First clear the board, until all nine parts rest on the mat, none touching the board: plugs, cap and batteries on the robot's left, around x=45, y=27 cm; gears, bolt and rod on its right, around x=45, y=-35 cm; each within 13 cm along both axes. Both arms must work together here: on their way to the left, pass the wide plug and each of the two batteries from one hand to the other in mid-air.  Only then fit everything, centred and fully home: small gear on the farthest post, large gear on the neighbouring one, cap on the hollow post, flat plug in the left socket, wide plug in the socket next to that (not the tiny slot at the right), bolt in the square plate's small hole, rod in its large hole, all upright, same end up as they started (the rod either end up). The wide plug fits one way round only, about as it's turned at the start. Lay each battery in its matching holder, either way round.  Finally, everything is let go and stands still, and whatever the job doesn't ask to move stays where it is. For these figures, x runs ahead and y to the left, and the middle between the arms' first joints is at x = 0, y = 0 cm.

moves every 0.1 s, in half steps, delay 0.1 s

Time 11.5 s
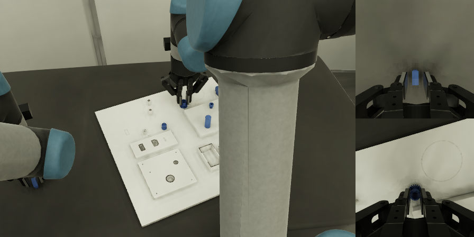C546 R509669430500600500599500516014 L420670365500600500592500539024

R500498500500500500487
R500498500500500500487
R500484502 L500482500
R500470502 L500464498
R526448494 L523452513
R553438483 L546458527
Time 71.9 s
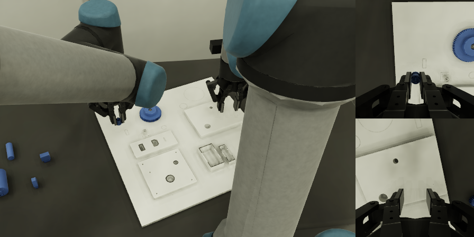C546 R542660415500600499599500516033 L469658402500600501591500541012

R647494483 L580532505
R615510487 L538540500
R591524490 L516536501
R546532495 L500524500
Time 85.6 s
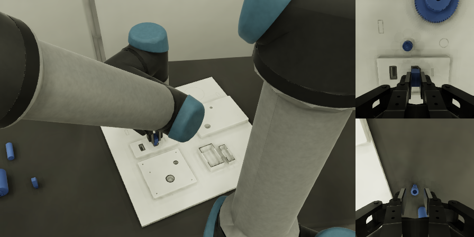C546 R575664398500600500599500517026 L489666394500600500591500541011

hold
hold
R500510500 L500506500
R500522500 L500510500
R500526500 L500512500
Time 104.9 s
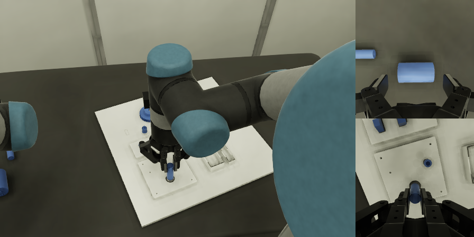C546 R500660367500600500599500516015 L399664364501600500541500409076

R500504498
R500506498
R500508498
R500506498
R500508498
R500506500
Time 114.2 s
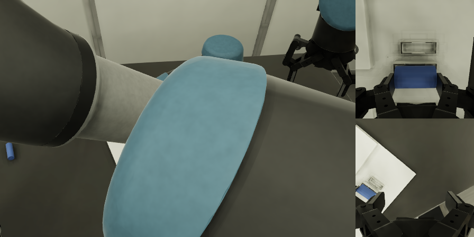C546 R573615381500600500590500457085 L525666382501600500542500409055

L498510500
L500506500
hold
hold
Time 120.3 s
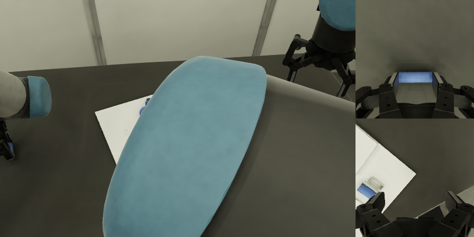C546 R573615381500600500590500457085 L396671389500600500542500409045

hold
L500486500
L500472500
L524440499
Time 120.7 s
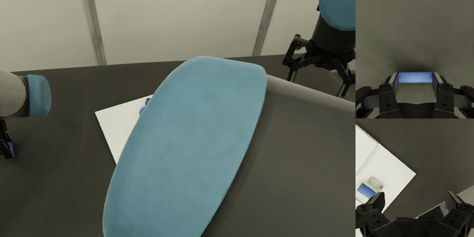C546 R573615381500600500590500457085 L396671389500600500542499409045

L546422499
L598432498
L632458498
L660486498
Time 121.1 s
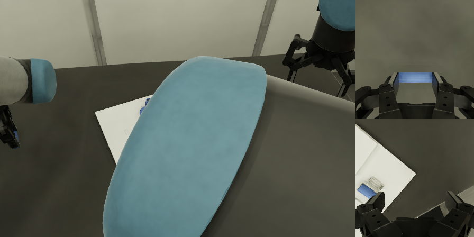C546 R573615381500600500590500457085 L403659388500600500542499409045

L663492496
L663500496
L661498496
L659500496
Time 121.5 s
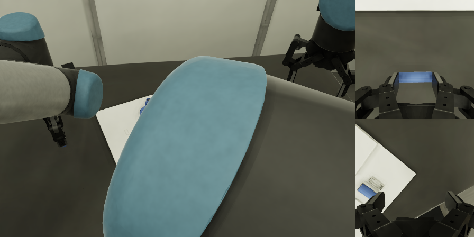C546 R573615381500600500590500457085 L436658388500600500542500409045

L661500494
L663500494
L663500494
L661500496
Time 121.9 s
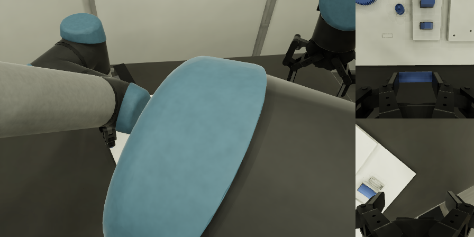C546 R573615381500600500590500457085 L465657387501600500542500409045

L661502496
L661502496
L661502494
L661502494
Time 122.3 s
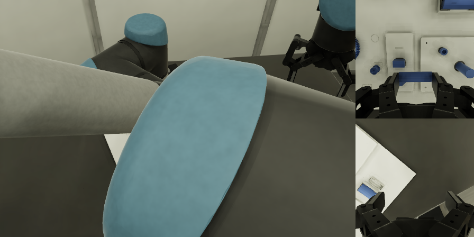C546 R573615381500600500590500457085 L490657386501600500542500409045

L661504496
L653508495
L643512495
L609530495
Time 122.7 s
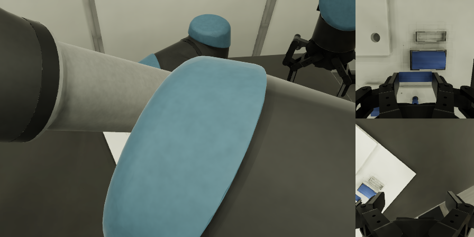C546 R573615381500600500590500457085 L519657386501600500542500409045

L580544497
L538548498
L518538499
L502522500
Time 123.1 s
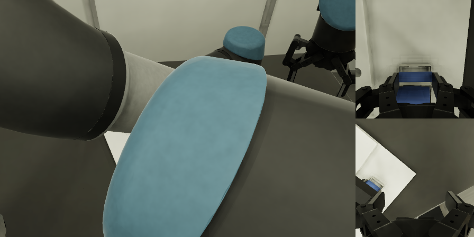C546 R573615381500600500590500457085 L535664385501600500542500409045

L500512500
L500504498
L500504498
L500504498
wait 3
L498504500
L498506498
L498508498
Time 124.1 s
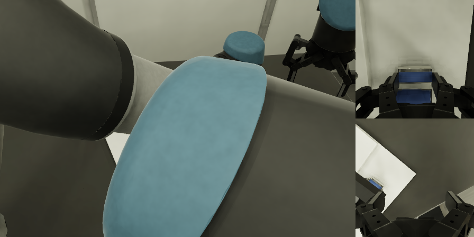C546 R573615381500600500590500457085 L535666385500600500542500409045

L498508500
L500506500
L500506500
L500504500
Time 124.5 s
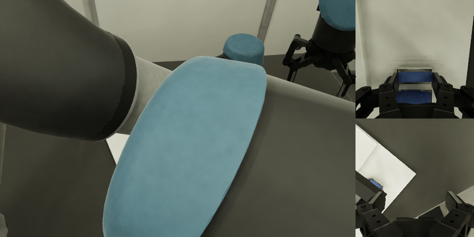C546 R573615381500600500590500457085 L535667385500600500541500409045

hold
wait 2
L498506500
L498508500
L498510500
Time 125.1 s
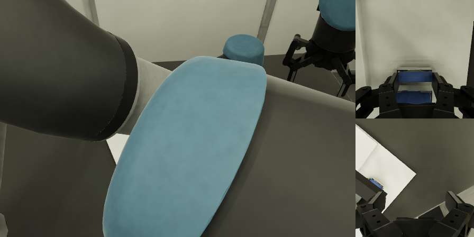C546 R573615381500600500590500457085 L535668385500600500542500409045

L500508500
L500506500
L500506500
L500506500
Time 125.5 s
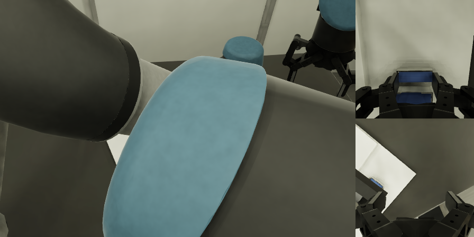C546 R573615381500600500590500457085 L535668385500600500542500409045

L500506500
L500506500500500502514
L500504500500500502512
L500504500500500502512
hold
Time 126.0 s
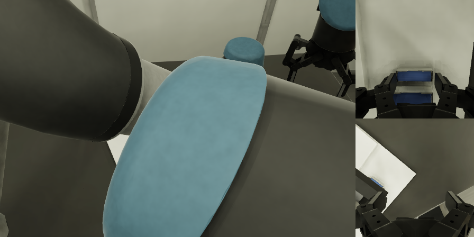C546 R573615381500600500590500457085 L535669385500600500542500409054

hold
hold
hold
L500484500
L500472500
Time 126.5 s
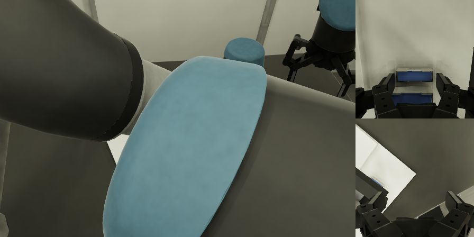C546 R573615381500600500590500457085 L535669385499600500542500409057

L486436505500488498500
L473412510500474498500
L447384521502442498500
L430378526502420500500
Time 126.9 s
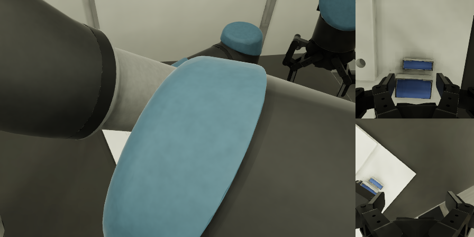C546 R573615381500600500590500457085 L532661385500600499547500412057

L420378529502398500528
L424386527500392498528
L426392528502388498526
L426390528502388498514
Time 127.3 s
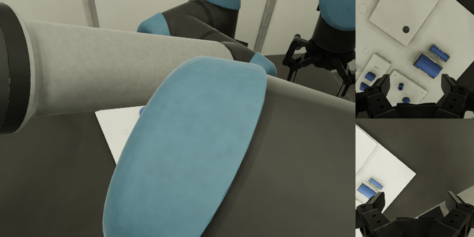C546 R573615381500600500590500457085 L520641389499600499587501450071

L426390528502396500500
L426392526500402498500
L435408522502426498500
L445420519502442498500
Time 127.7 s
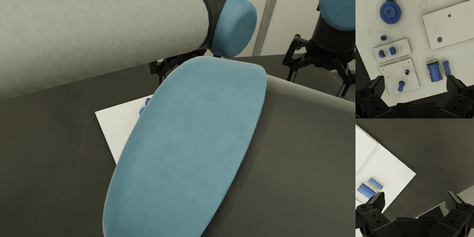C546 R573615381500600500590500457085 L507623394499600499599501514085

L461444512502468500500
L473458508500480500500
L486478503500494498500
L492486504
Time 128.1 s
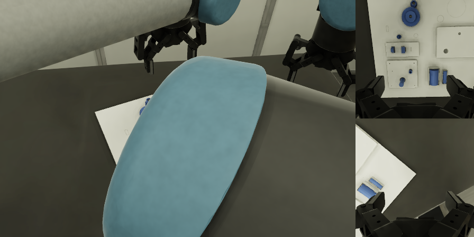C546 R573615381500600500590500457085 L500613397499600499592501540085

L496492500
L496494500
L496494500
L496496500
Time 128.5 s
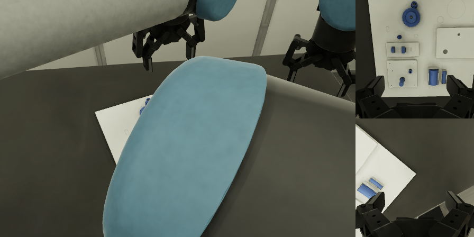C546 R573615381500600500590500457085 L500612397500600500591500541085

hold
hold
hold
hold
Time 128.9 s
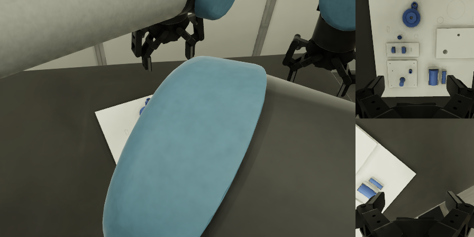C546 R573615381500600500590500457085 L499611397500600500591500541085

hold
hold
hold
hold
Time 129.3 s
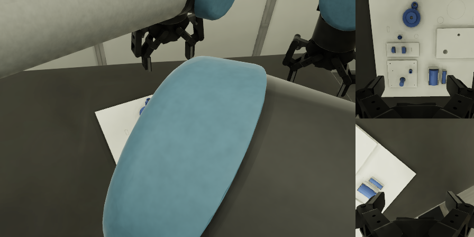C546 R573615381500600500590500457085 L499611397500600500591500541085

hold
hold
hold
hold
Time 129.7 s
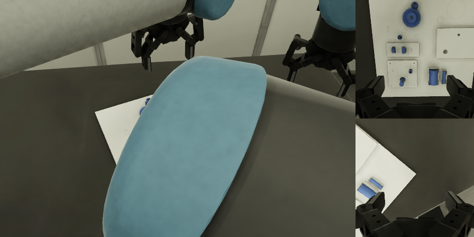C546 R573615381500600500590500457085 L499611397500600500591500541085

hold
hold
hold
hold
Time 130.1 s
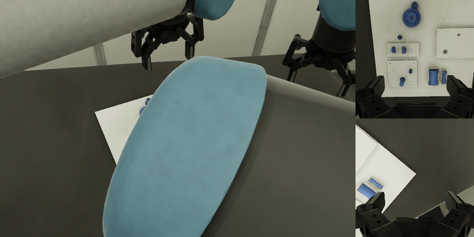C546 R573615381500600500590500457085 L499611397500600500591500541085

done
